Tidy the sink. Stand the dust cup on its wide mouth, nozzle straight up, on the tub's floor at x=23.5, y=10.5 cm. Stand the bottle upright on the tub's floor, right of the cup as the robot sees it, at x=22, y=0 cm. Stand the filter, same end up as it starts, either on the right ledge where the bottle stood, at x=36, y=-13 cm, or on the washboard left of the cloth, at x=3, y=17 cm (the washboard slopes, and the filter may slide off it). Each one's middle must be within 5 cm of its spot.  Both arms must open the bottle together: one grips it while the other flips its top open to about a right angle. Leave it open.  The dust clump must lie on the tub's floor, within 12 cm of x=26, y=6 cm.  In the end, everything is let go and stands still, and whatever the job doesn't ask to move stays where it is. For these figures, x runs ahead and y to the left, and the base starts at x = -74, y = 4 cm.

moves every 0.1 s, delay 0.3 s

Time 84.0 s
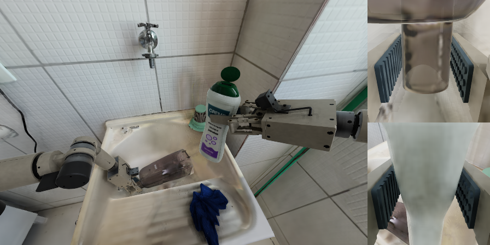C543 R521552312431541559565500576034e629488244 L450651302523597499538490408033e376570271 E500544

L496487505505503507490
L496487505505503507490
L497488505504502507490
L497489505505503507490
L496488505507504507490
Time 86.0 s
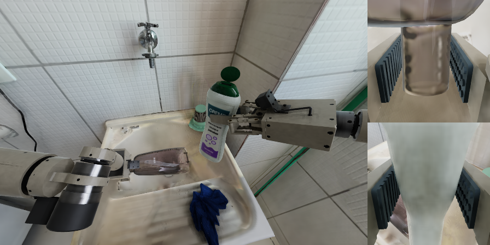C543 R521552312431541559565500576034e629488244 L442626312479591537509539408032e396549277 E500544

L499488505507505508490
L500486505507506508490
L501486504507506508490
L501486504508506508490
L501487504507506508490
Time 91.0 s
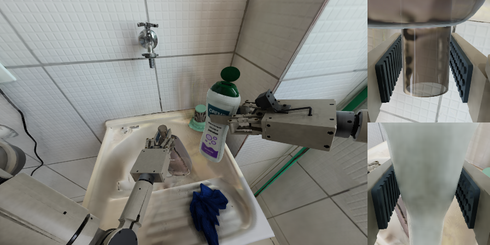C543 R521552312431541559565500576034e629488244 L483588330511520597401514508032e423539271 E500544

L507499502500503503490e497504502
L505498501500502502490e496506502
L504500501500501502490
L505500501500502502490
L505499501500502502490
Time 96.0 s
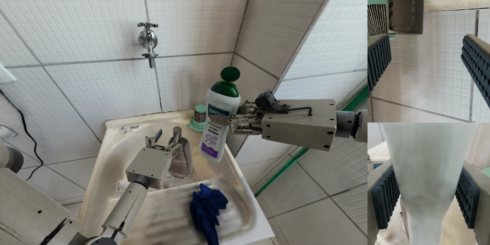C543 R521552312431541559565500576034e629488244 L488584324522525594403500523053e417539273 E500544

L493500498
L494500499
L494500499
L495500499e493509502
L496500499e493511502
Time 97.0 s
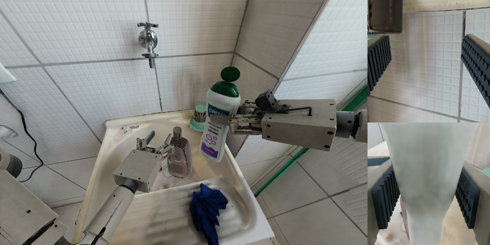C543 R521552312431541559565500576034e629488244 L482583322522525594403500523053e410544275 E500544

L498499499e495512501
L498501499
L497500500
L497500500
L498500499
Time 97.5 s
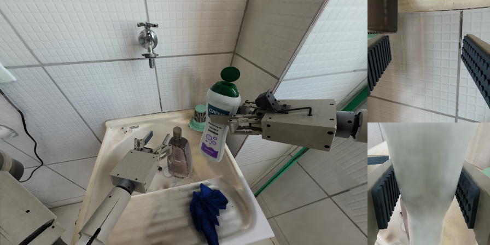C543 R521552312431541559565500576034e629488244 L480583322522525594403500523053e408547275 E500544

L498500499e496511500
L498500500e495514501
L498501499
L498500499
L498500500
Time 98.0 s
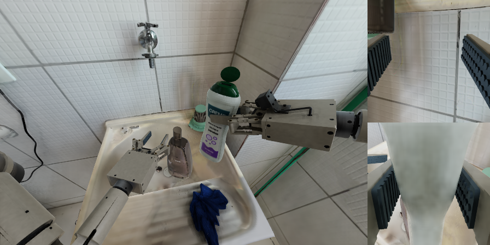C543 R521552312431541559565500576034e629488244 L479583321522524594403500523053e406549276 E500544

hold
Le497509500
Le498509500
hold
hold
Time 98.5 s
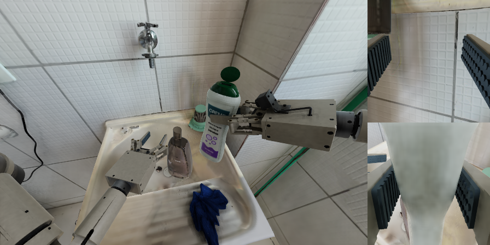C543 R521552312431541559565500576034e629488244 L478583321522525594403500523053e405551276 E500544

hold
hold
hold
hold
hold
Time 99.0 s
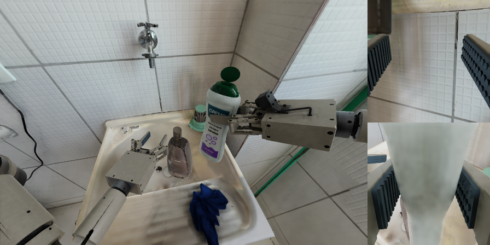C543 R521552312431541559565500576034e629488244 L478584321522525594403500523053e405553276 E500544

hold
L499501501499499499500e499500500
L496508505496497497500e498501500
L492518509492494494500e496502500
L488527512488491490500e495502500
L484534514484488486500e493503500
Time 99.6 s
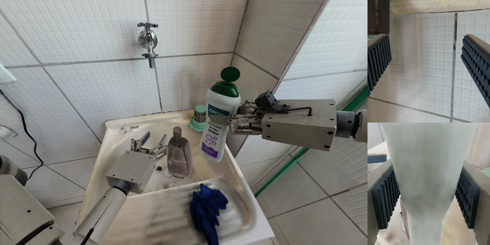C543 R521552312431541559565500576034e629488244 L478585322521526594402502521053e404553276 E500544

L481539513482484484500e492504500
L480544511480480481500e493504500
L479546508478478478500e490504500
L480547503477475476500e488505500
L483546498477471474500e490505500
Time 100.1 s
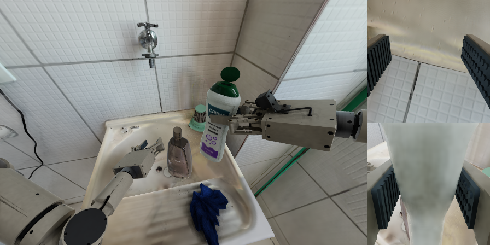C543 R521552312431541559565500576034e629488244 L469603329509549587404529493054e401555276 E500544

L487543494477469473500e489505499
L492539492477467473500e488506499
L498534490477466472500e489506499
L503526489479466473500e488505499
L506519490480466475500e489505499
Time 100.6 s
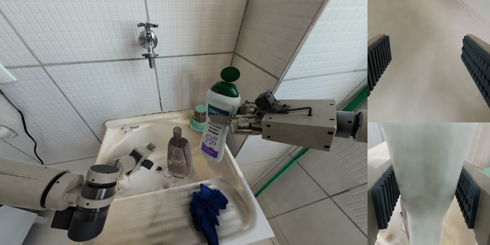C543 R521552312431541559565500576034e629488244 L460629328502582558448550431054e395558276 E500544

L509512493481468476500e490504499
L511507496484471479500e491504499
L510503499486475483500e494504499
L509500500488479486500e495503499
L507499501492485490500e496502499
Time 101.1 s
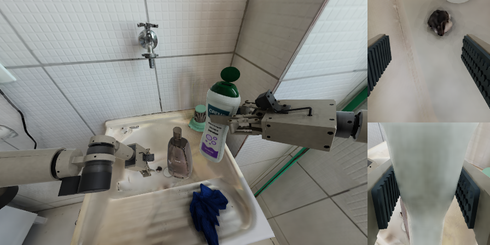C543 R521552312431541559565500576034e629488244 L464641323520594528524523406054e389560275 E500544

L504499501495492494500e497501499
L501499501498497498500e499500500
hold
hold
hold
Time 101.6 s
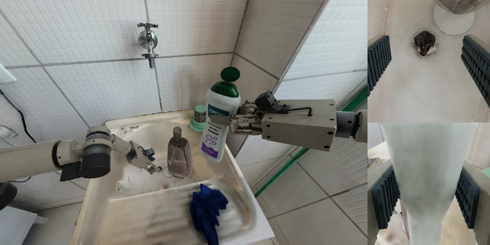C543 R521552312431541559565500576034e629488244 L467641323532593519552500415054e387562275 E500544

hold
L502505501500500500493
L503511502500500500493
L502509502500500500494
L501509502
L502512502
L502508501
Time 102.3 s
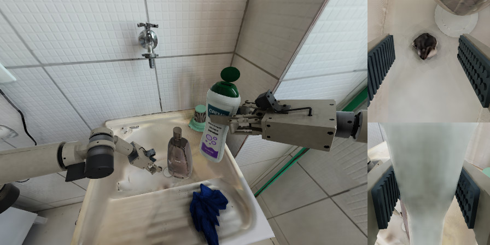C543 R521552312431541559565500576034e629488244 L468644323532593519553500415048e389563275 E500544

L502508501
L502511502
L501508501
L501507500
L501509501
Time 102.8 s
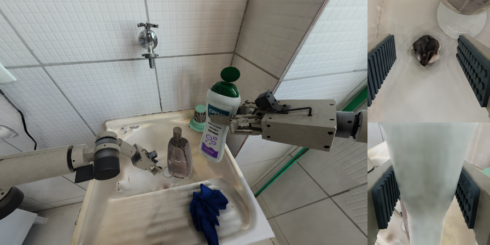C543 R521552312431541559565500576034e629488244 L469649324532593519553500415047e391566274 E500544

L500509500
L500509500
L500505500
hold
hold
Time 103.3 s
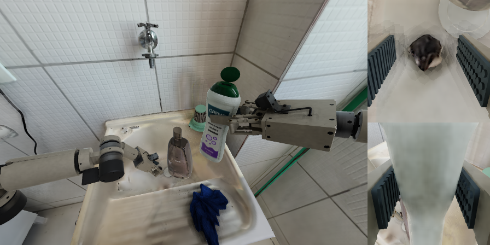C543 R521552312431541559565500576034e629488244 L470654325532593519553500415047e392569274 E500544

L500499500500500500460
L500499500500500500460
L500500500500500500466
L500499500500500500483
L500498500500500500487
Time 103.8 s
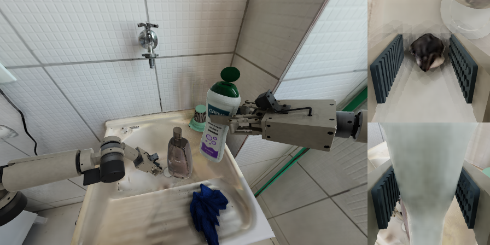C543 R521552312430541559565500576034e629488244 L469654325532593519553500415027e392569274 E500544

L499498500500500500488
L499499499500500500488
hold
L499494500
L498488501
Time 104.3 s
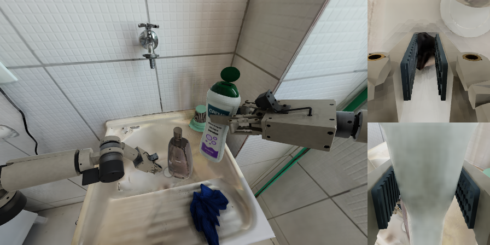C543 R521552312431541559565500576034e629488244 L469654325532593519553500415013e392569274 E500544

L499489501
L498490501
L496488502
L496487503
L498493502
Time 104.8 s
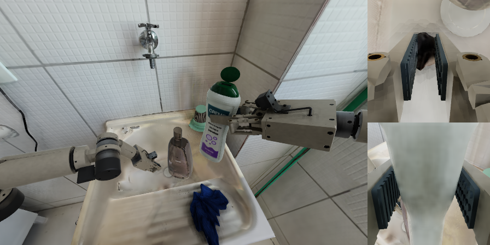C543 R521552312431541559565500576034e629488244 L468650325531593519553500415013e391567274 E500544

L500498501
hold
hold
hold
L499501502500492500490
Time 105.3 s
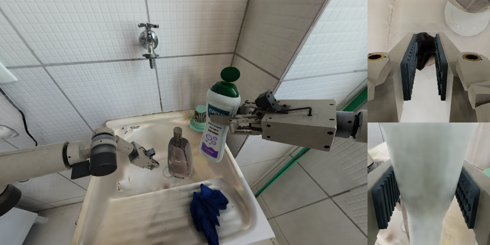C543 R521552312431541559565500576034e629488244 L467646325532593519553500415013e389564275 E500544

L498502504500484500490
L498503504500483500490
L498504504500482500490
L498504504500482500490
L498503504500483500490
L498503504500482500490
L498503504500482500490
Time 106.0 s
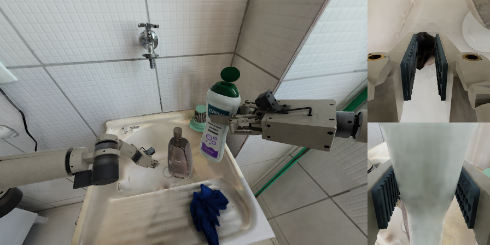C543 R521552312431541559565500576034e629488244 L466647328524593528576500435013e391565275 E500544

L498503504500483500490
L498503504500483500490
L498505504500483500490
L498507504500484500490
L499509503500492500490
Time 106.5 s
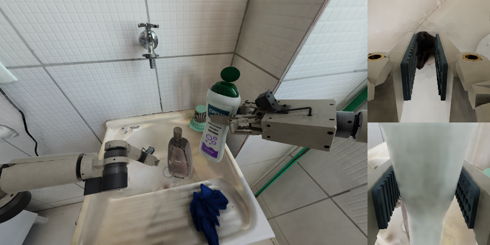C543 R521552312431541559565500576034e629488244 L464648330514593534592500462013e396566274 E500544

L500510502
L500506501500500500521
L500502500500500500521
L500501500500500500517
hold
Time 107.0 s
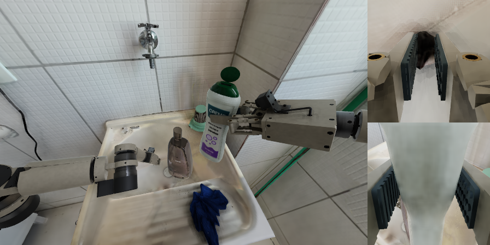C543 R521552312431541559565500576034e629488244 L463652332507593537598500482014e402568273 E500544

hold
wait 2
L500494499
L499488498
L499487498
L500487498
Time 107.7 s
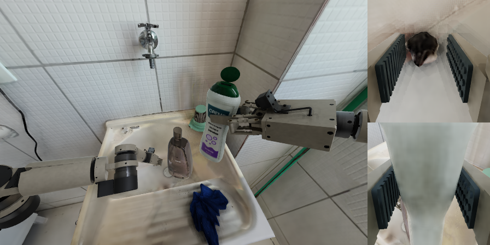C543 R521552312431541559565500576034e629488244 L463652332507593537598500482032e402568273 E500544

L500486498
L499486498
L500487498501500499522
L501487497501500499522
L501486497501500500514
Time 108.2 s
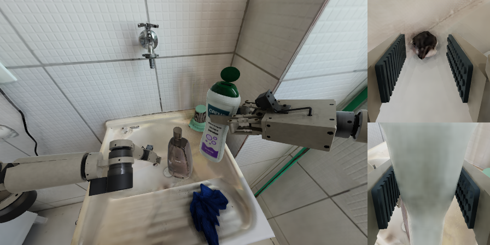C543 R521552312431541559565500576034e629488244 L463645331507593537598500482032e400565275 E500544

L502486498
L502487498501500499500
L502486498
L501486498502500500500
L501490498
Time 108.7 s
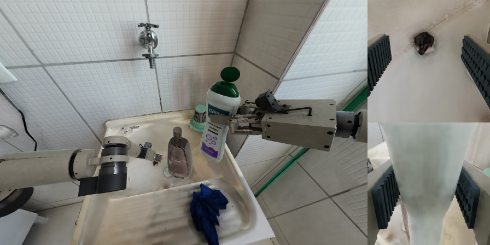C543 R521552312431541559565500576034e629488244 L463638329507592538598500481053e398561275 E500544

L501490498
L502487498501500500500
L502487498
L502487497501500499500
L502486497502501499500
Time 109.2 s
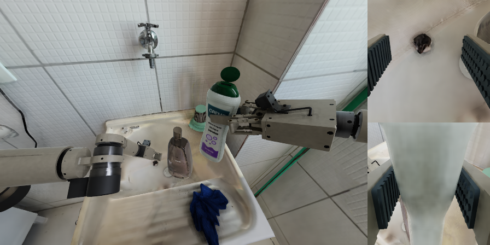C543 R521552312431541559565500576034e629488244 L464631328508591541598500481053e397558276 E500544

L502486498
L502487498
L502488498501500500500
L502488498502500499500
L502487497
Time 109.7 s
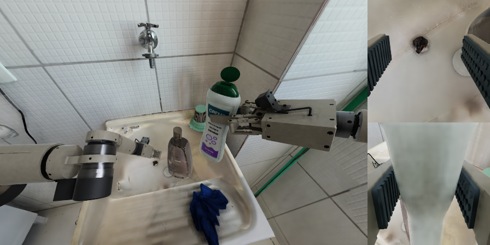C543 R521552312431541559565500576034e629488244 L464624327509590542598500480053e396555276 E500544

L501486497501500500500
L502486498
L502487498502500500500
L502486497
L502486497501501499500
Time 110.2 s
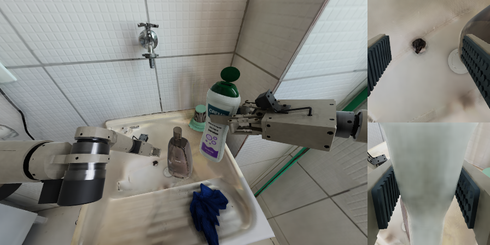C543 R521552312431541559565500576034e629488244 L465617325509589544598500480053e396551276 E500544

L502488498
L501489498501500500500
L502487498502500500500
L502486497
L502486497501500499500
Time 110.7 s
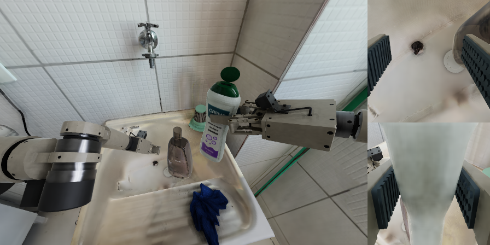C543 R521552312431541559565500576034e629488244 L466610324510588546598500480053e396547277 E500544

L502486498502500499500
L502487498
L502487497501500500500
L502488498
L502488498501501500500
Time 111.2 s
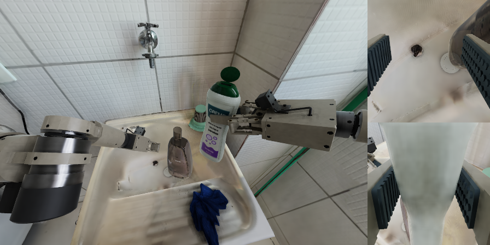C543 R521552312431541559565500576034e629488244 L467603322511587549598499480053e396543276 E500544

L502487497502501500500
L502486497
L502486497501500499500
L502486498
L501487498502500500500
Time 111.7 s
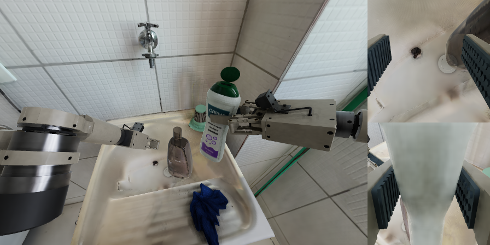C543 R521552312431541559565500576034e629488244 L468596321511585551598500479053e397539276 E500544

L502487497
L502488498
L501494499
hold
hold
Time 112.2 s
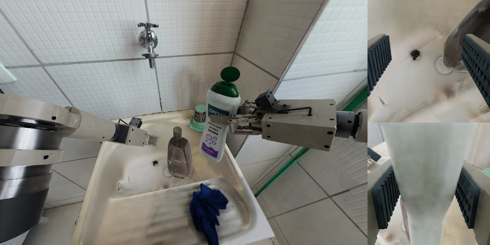C543 R521552312431541559565500576034e629488244 L468589319511584553598500479053e397535275 E500544

hold
L507497500502501499500e502495499
L524491501505502498500e514479495
L539486502508502499500e528463488
L543483504510501499500e536456480
L539482507511500498500e535457476
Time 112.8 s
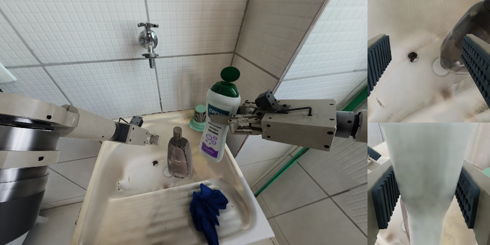C543 R521552312431541559565500576034e629488244 L472587319513583554598499478053e400532274 E500544

L528484510510499498500e529466476
L516489508507499500500e519479483
L505495503503500500500e508492493
hold
hold
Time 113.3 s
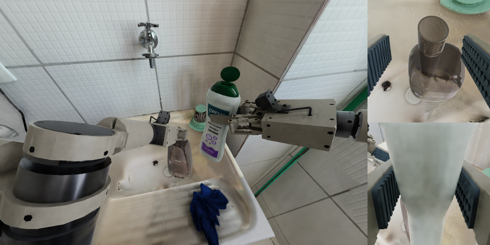C543 R521552312431541559565500576034e629488244 L491579322516572567597499477053e415513265 E500544

hold
hold
L501505503
L501510506
L501512507
L501510505
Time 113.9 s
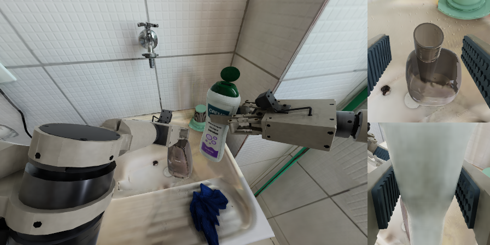C543 R521552312431541559565500576034e629488244 L492579323517571569597500477053e416511263 E500544

L501510505
L502511506
L502512506
L501510505
L501509506
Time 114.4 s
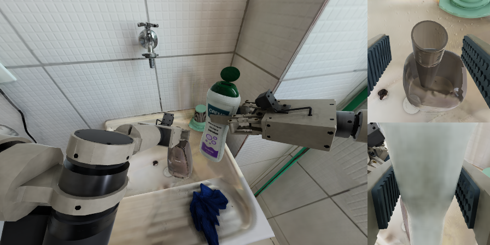C543 R521552312431541559565500576034e629488244 L493585326517571569597500477053e417515265 E500544

L502510507
L501508505
L501508506
L502510508
L501507504
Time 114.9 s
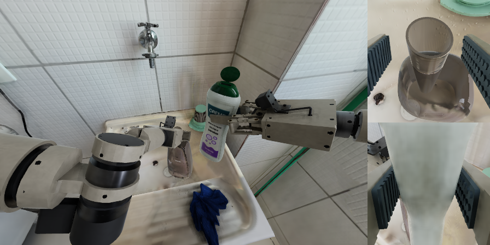C543 R521552312431541559565500576034e629488244 L494590329517571569597499477053e419519266 E500544

L500502501500500501460
L500500500500500500460
L500500500500500500460e498504502
L500500500500500500469
L501500499500500500469
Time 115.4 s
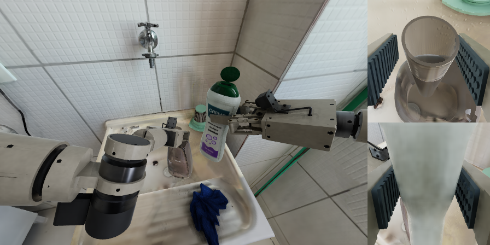C543 R521552312431541559565500576034e629488244 L494593332516571569597500477043e420521267 E500544

L500500500500499500469
L497495499
L494489498
L494487499
L496492499
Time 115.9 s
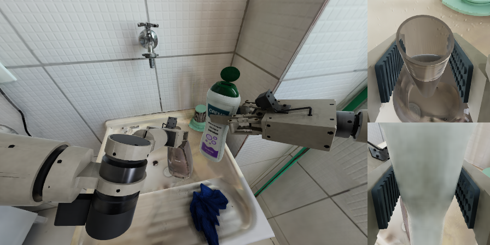C543 R521552312431541559565500576034e629488244 L494593332516571569597500477032e420522267 E500544

L493497498500498500490
L489499496500496500490
L488499496501497500490
L487498496501497500490
L490499497
